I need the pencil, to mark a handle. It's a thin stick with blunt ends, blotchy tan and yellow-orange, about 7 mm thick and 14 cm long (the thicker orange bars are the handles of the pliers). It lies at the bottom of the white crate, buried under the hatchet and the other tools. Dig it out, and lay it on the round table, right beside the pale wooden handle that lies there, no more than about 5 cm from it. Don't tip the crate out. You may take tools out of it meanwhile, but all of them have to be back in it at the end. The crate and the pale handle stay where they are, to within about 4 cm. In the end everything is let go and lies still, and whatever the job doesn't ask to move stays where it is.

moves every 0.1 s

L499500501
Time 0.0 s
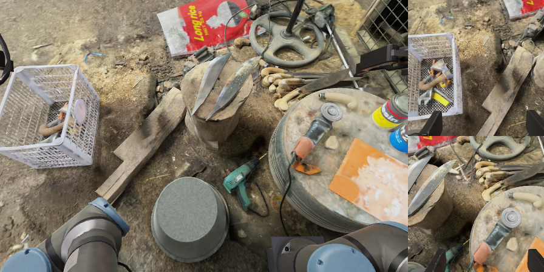C564 R591587330500588548600501499087 L398585330501587549600499500088

L496502503500498499500
L491504507499495497500
L486507512498492495500
L481510516497490494500
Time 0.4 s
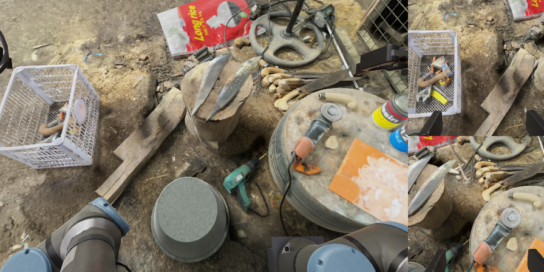C564 R591587330500588548600501499087 L395587333501588548600495507088

L477513520497487493500
L473516523497485492500
L470520526496483491500
L468524528496481491500
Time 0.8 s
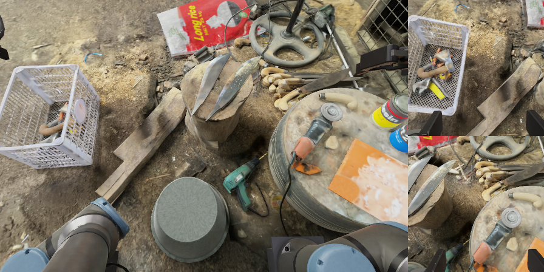C564 R591587330500588548600501499087 L385594341501590544595486526088

L466529530495479491500
L464534532495477490500
L463538534495476490500
L463544535494475489500
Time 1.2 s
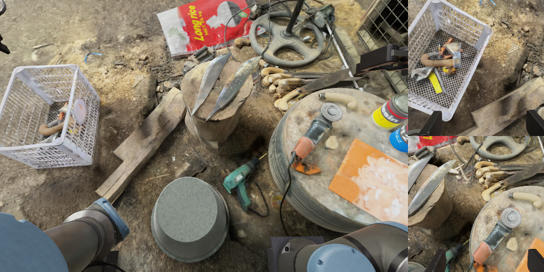C564 R591587330500588548600501499087 L373607353501593538581478554088

L463549535494474490500
L463554534493473490500
L465558533494472491500
L467563532493471491500
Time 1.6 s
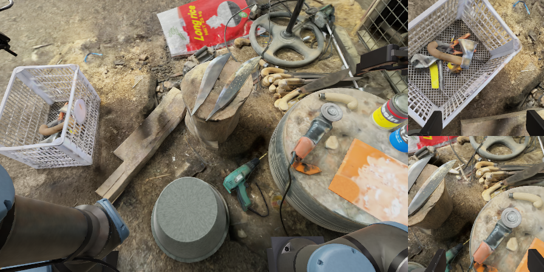C564 R591587330500588548600501499087 L360626366500595530555475580088

L470567530493471492500
L472570528493471492500
L475573526493471493500
L478575523493472494500
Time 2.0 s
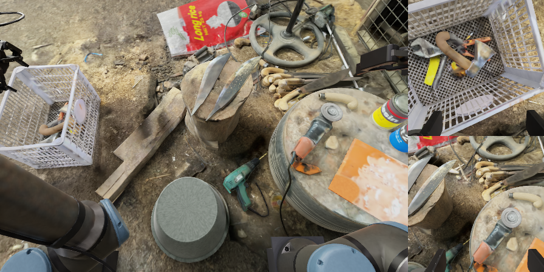C564 R591587330500588548600501499087 L350652376500598521520479596088

L481575519493473495500
L484575516493473495500
L487574513493474496500
L490572510493475497500
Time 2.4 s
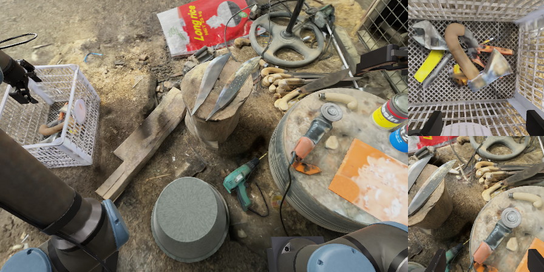C564 R591587330500588548600501499087 L345679382500599512486488598088

L493569507494477498500
L495566505495478498500
L497561503495480498500
L499555501495483499500
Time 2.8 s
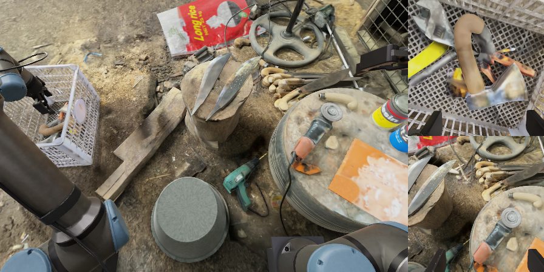C564 R591587330500588548600501499087 L343703384500600505460496591088

L500548500496485499500
L501541499497487500500
L500533498497489500500
L500524498498492500500
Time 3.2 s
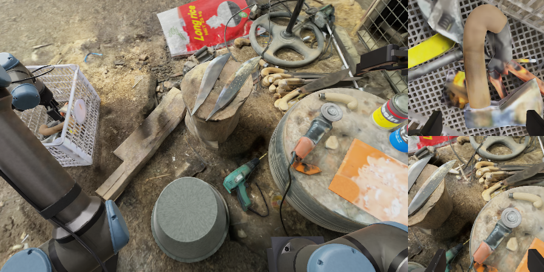C564 R591587330500588548600501499087 L344717383500600501446499584088

L500515500499496500500
L501507500
L501503500
hold
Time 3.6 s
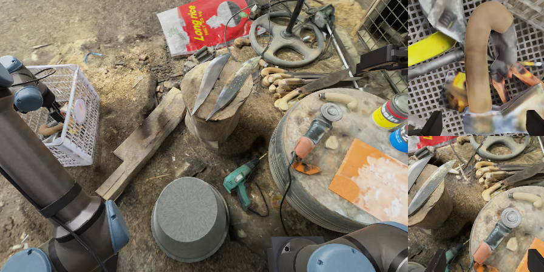C564 R591587330500588548600501499087 L344720383500600500444500583088

hold
hold
L500504500499499500481
L500508499499499500481
L500511499500498500481
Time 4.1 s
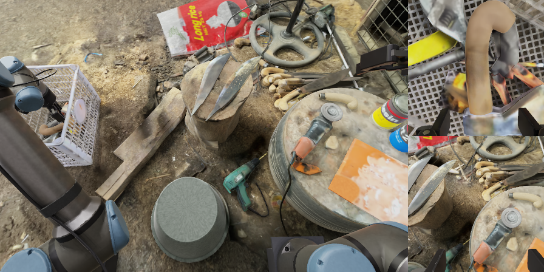C564 R591587330500588548600501499087 L344721383500600500443500582071

L499512499500499500495
L500509499
L500509499500499500490
L500509499500499500490
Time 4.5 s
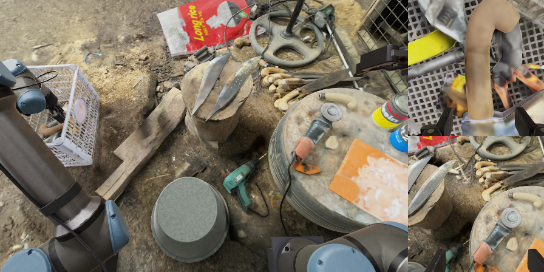C564 R591587330500588548600501499087 L344724383500600500442500581064

L500512499500499500490
L500512499
L499510500
L499509500
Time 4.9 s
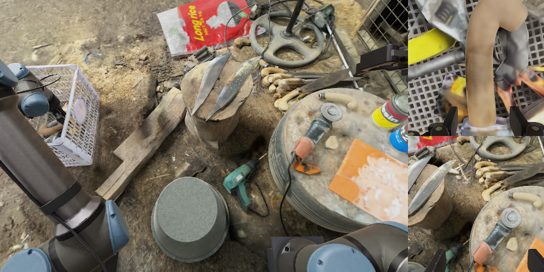C564 R591587330500588548600501499087 L344728382500600500442500581058

L499508500
L499507500
L499507500
L499506500
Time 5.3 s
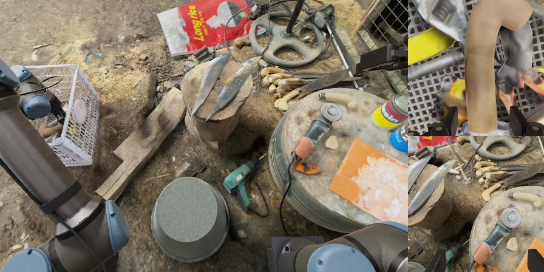C564 R591587330500588548600501499087 L344731382500600500442500581058

L499506500
L499505500
L499504500
L499504500
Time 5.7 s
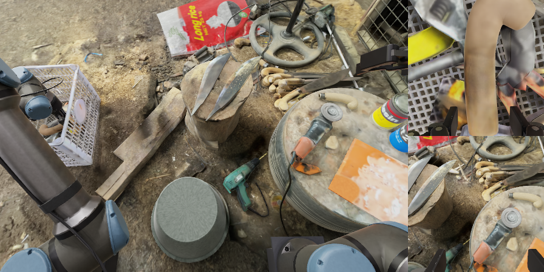C564 R591587330500588548600501499087 L344732382500600500442500581058

L499504500
L499504501
L499503501
L499503500
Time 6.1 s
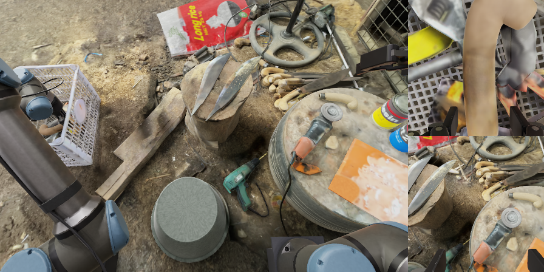C564 R591587330500588548600501499087 L344734382500600500442500581058

L500503500
L500503500
L500503500
L500503500
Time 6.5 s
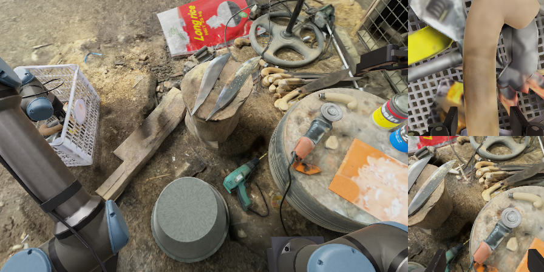C564 R591587330500588548600501499087 L344734382500600500441500581058

L500503500
L500503500
L500504500
L500503500
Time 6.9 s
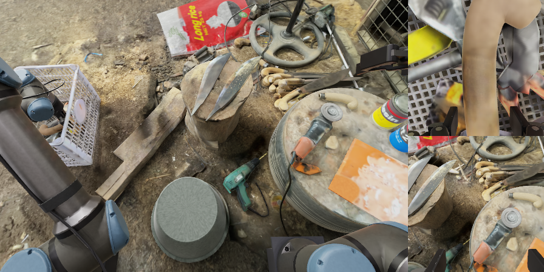C564 R591587330500588548600501499087 L344735382500600500442500581058

L500502500
L500500500
hold
hold
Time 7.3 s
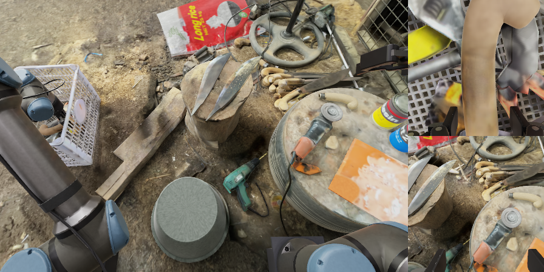C564 R591587330500588548600501499087 L343735383500600500442500581058

hold
hold
L500500500500500500460
L500500500500500500460
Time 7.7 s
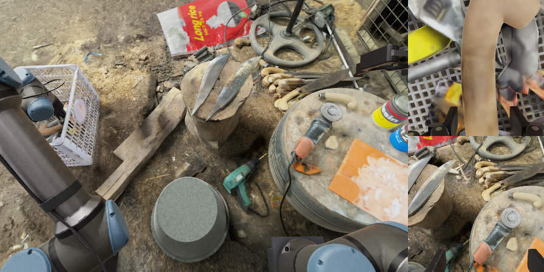C564 R591587330500588548600501499087 L343735383500600500442500581052

L500500500500500500460
L501500498500500500460
L500501499500500500464
L500500499500500500464
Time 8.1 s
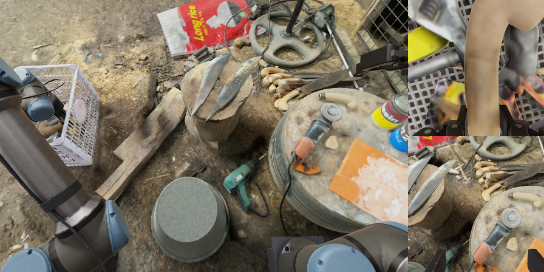C564 R591587330500588548600501499087 L344735383500600500442500581036

L500500499500500500464
hold
hold
hold
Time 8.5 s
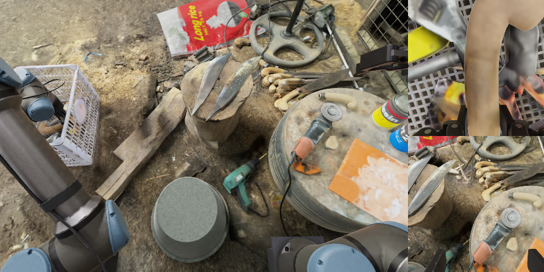C564 R591587330500588548600501499087 L344735383500600500442500581036

hold
L500488499
L500477499
L499467500
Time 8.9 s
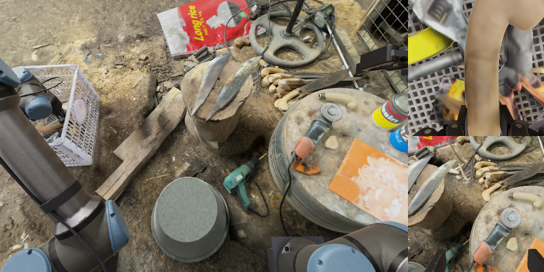C564 R591587330500588548600501499087 L344731382500600500442500581036

L499467501
L499479501
L499490501
L499498501
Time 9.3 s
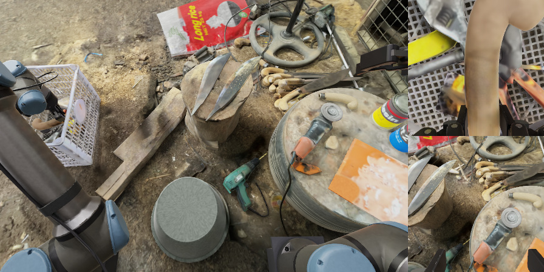C564 R591587330500588548600501499087 L344724383500600500442500581036

hold
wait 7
L501502493499503500490
L504508475498510501490
L508514451496519502490
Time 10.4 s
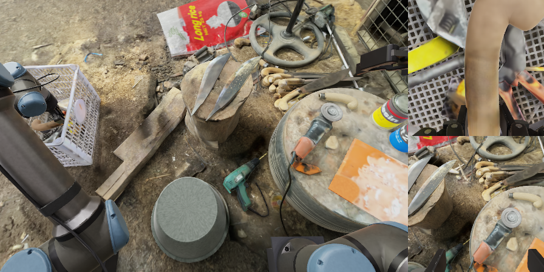C564 R591587330500588548600501499087 L344725378499600499448501585036

L513518433494525502490
L516516428493527501490
L517513436494524500490
L512508455496517500490
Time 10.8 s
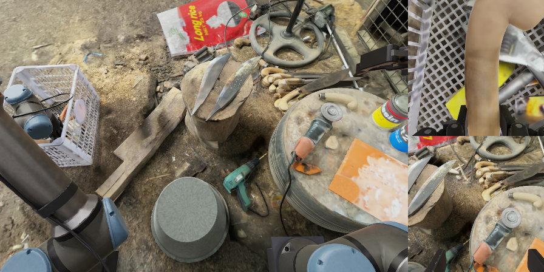C564 R591587330500588548600501499087 L348731354496600492476507597036

L506504479498508500490
L502501494
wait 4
L501502500
L501503499
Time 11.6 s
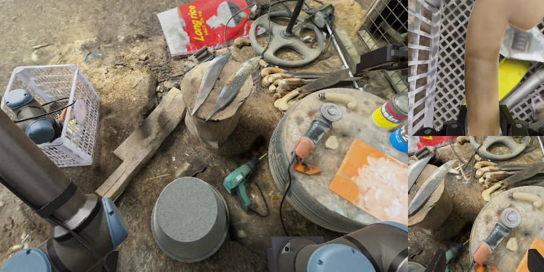C564 R591587330500588548600501499087 L349731351496600491481508598036

L500503499
L500503500
L500504500
L500504500
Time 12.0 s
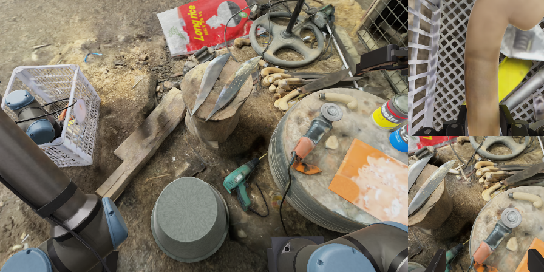C564 R591587330500588548600501499087 L349732350496600491481508598036

L500504500
L500504500
L500504500
L500504500
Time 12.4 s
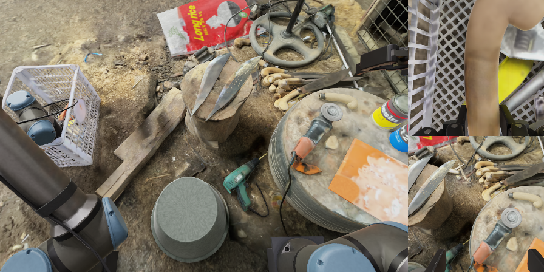C564 R591587330500588548600501499087 L349733350496600491481508598036

L499504500
L499504500
L499504500
L500504500
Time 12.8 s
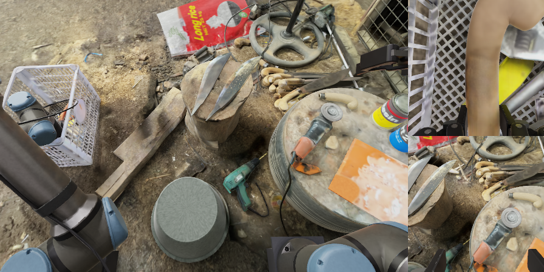C564 R591587330500588548600501499087 L349734350496600491481508598036

L500504500
L500504500
L500504500
L500504500
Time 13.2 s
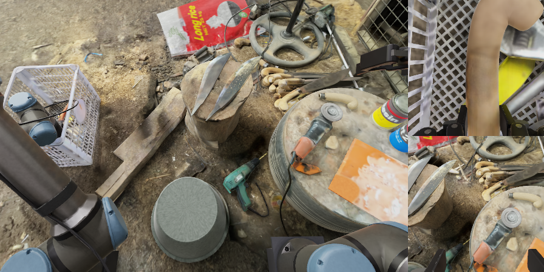C564 R591587330500588548600501499087 L349735350496600491481508598036

L500504500
L500504500
L499504500
L500500500
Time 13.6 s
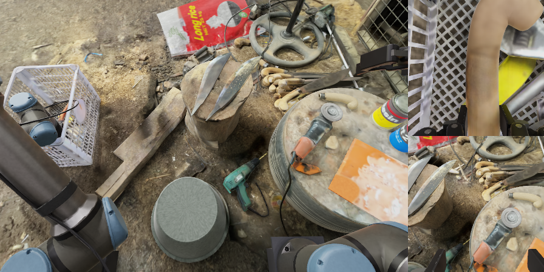C564 R591587330500588548600501499087 L350735350496600491481508598036

L500500500
L501498500
hold
hold
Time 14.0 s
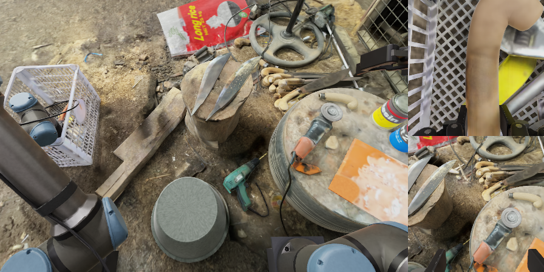C564 R591587330500588548600501499087 L350735350496599491481508598037

hold
hold
L499500500500500500518
L499500500500500500518
L500500500500500500518
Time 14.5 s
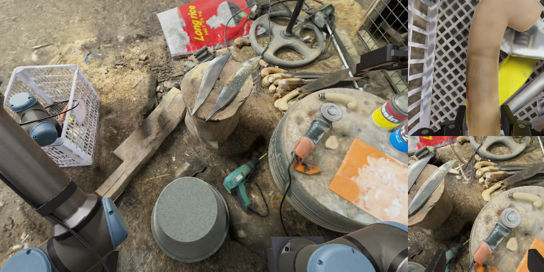C564 R591587330500588548600501499087 L350735350496599491481508598046

L500500500500500500514
hold
hold
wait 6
L500491501
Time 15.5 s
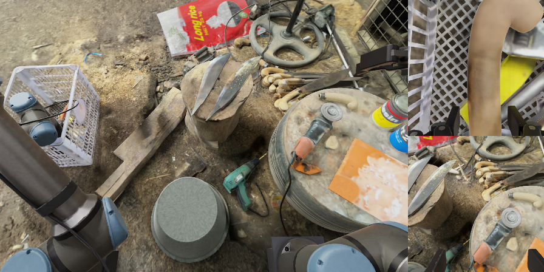C564 R591587330500588548600501499087 L350735350496599491481508598054

L501482501
L498467509502497500500
L495460516503494499500
L488459528505489498505
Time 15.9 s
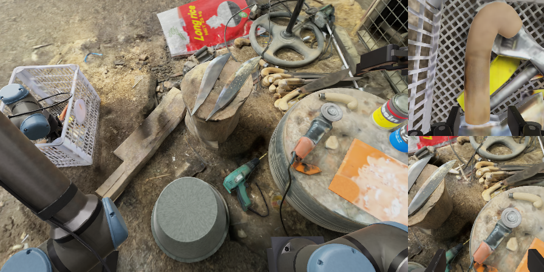C564 R591587330500588548600501499087 L349724354497600493476506597054

L484464533506487498505
L485474530506488498506
L489481522505491499500
L494491511503495499500
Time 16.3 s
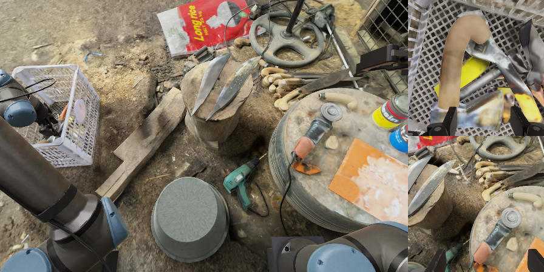C564 R591587330500588548600501499087 L345715364500600499464500593060

L497495504
hold
hold
hold
